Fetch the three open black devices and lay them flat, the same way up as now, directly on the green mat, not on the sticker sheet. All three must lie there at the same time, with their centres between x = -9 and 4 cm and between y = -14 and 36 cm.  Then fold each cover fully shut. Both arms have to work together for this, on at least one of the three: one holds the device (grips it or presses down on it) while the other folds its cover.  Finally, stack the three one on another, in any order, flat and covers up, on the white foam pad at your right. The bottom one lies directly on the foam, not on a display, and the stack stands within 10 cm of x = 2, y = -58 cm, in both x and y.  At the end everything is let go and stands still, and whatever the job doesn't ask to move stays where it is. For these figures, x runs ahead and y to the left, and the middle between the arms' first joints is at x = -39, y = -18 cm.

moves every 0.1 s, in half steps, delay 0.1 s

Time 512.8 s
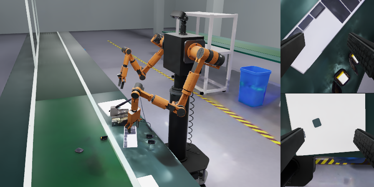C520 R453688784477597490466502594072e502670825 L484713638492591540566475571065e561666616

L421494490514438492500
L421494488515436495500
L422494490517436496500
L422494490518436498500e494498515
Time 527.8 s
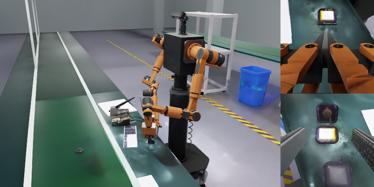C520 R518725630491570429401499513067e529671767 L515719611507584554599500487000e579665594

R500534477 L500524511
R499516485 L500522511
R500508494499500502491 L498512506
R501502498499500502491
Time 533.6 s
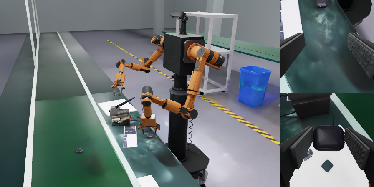C520 R448698764489571431401498514049e518660863 L514699602507584554599500486065e572658587

R494582607
R492584602499504497490
R492586597
R496576563
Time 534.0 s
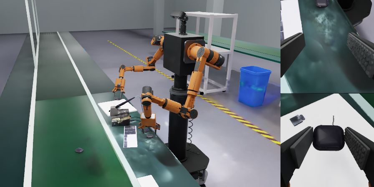C520 R446714783489571430401498514049e527659869 L514699602507584554599500486065e572658587

R500564530
R500544511
R499526502
R501512498500502500519
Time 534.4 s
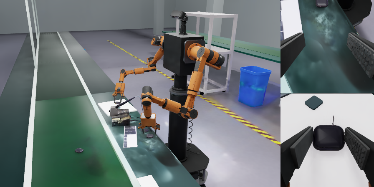C520 R445726791488571430401499516049e529660868 L514699602507584554599500487065e572658587

R501504498500502500519
R500500500501500498516
R500500500501500498505
hold
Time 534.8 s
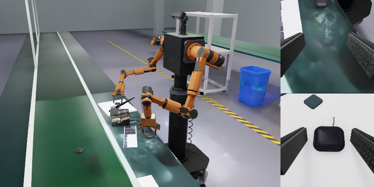C520 R445727791487571430401499516065e529660868 L514699602507584554599500487065e572658587

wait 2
R498482499
R498466499
R502438473
R506416445502500501500
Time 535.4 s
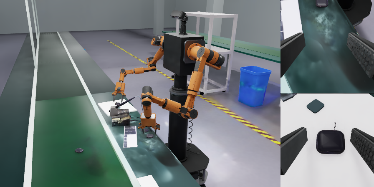C520 R446720788488571431401500517065e527659868 L514699602507584554599500487065e572658587

R507414419506498500500
R508418403508498501500
R507416396506498502500
R507418396506498502500
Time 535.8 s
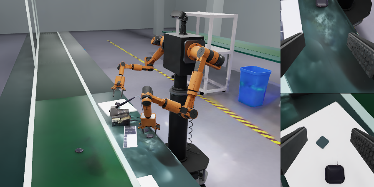C520 R447703772488574433402500518065e520659865 L514699602507584554599500487065e572658587

R507418394506496502500e419520419
R507418394506496500500e410516403
R511422391508498501500
R513424385507498503500
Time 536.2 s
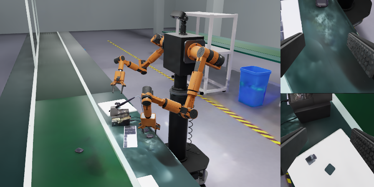C520 R449686749489577437401500517065e503663848 L514699602507584554599500487065e572658587

R521432382506498500500
R525438381506498500500
R535450377508496501500
R540460374508496501500
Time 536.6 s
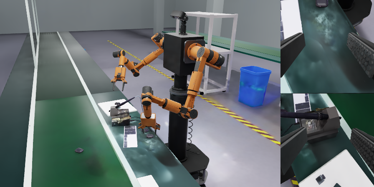C520 R455673724490580441401500516065e486660821 L514699602507584554599500487065e572658587

R548476377508496501500
R556490378511498500500
R565510383509498499500e520490373
R572526388509496499500e540502387
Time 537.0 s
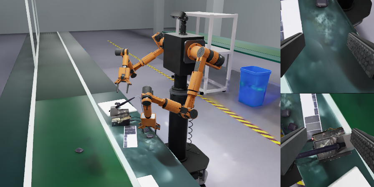C520 R467670694491585447401499515065e482656791 L514699602507584554599500487065e572658587

R578546399509498499500
R579558408506498500500
R581570419504498500500
R580578427504498500500
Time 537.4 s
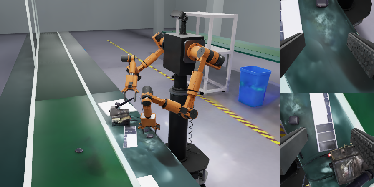C520 R481680677493587452401499514065e491657775 L514699602507584554599500487065e572658587

R579586436504498500500
R580590440504500500500
R580592445
R580592445504498500500
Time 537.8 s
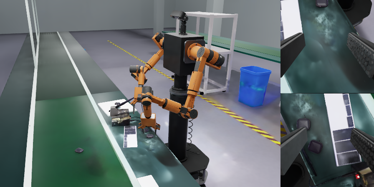C520 R498699663493589455401499514065e504662767 L514699602507584554599500487065e572658587

R575588449e545504470
R569580451503500499500e543502471
R548556469
R531532480
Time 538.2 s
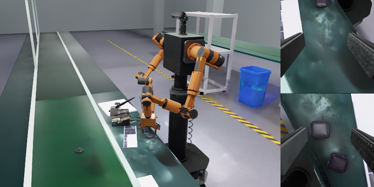C520 R513718652494590457401500513065e514664762 L514699602507584554599500487065e572658587

R514516490
R503504499
hold
hold
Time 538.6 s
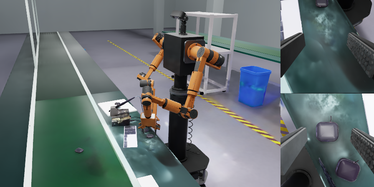C520 R516721650494590457401500513065e517664760 L514699602507584554599500487065e572658587

R501512498502500501500
R502524494
R500534487503500499500
R500542483
R500534487
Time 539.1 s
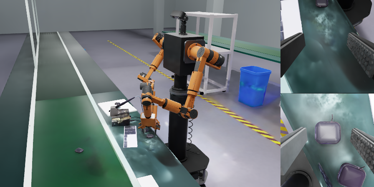C520 R516727648494591459401500514065e518664759 L514699602507584554599500487065e572658587

R501520492
R502508494502500501492
R501502498502500501492
R500500500500500500476e511504500
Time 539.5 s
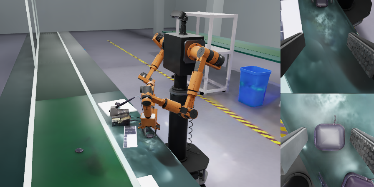C520 R516730646494591459401500513061e520663757 L514699602507584554599500487065e572658587

R500502500500500500482e512504502
R500502500500500500489
R500500500500500500492
R500500500500500500492
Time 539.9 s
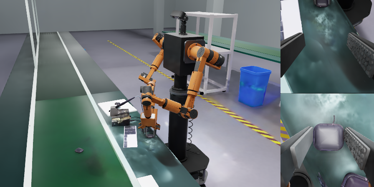C520 R516731646494591459401499513049e521663757 L514699602507584554599500487065e572658587

R500500500500500500492
R500484504
R501466509
R482434525
R464408540
R439402550
